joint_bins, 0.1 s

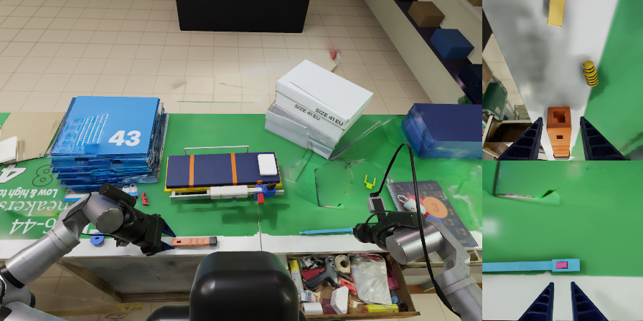R joints 57 -90 -63 -123 -91 58 -72, 336 -445 61, 51 1 -86, 3 -100 1, 18. L joints -44 84 -32 -115 110 69 -40, 325 175 20, 2 -47 -88, 100 2 1, 38. Camera -5 -1 922, 59 -6 -81, -4 -100 4

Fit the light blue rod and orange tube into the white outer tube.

128 128 128 128 128 128 128 43 128 128 128 128 128 128 127 0
